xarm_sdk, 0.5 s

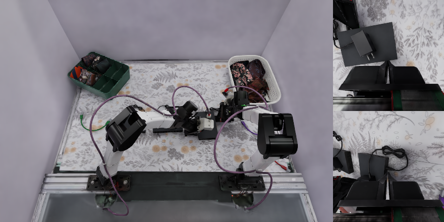R 326 -230 17, 45 43 -79, 16 -90 -40, 0. L 239 -118 19, -5 -69 -72, -99 10 -3, 0. Camera -188 19 950, 52 2 -85, 0 -100 -2
right.set_servo_cartesian([325.6, -230.4, 17.3, -153.1, -28.2, -3.3])
right.set_gripper_position(0)
left.set_servo_cartesian([239.3, -118.1, 18.8, -177.6, -44.1, -97.7])
left.set_gripper_position(0)

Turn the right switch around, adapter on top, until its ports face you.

right.set_servo_cartesian([325.8, -226.9, 16.3, -152.4, -27.6, -2.7])
left.set_servo_cartesian([242.4, -120.1, 19.8, -176.4, -44.5, -98.4])
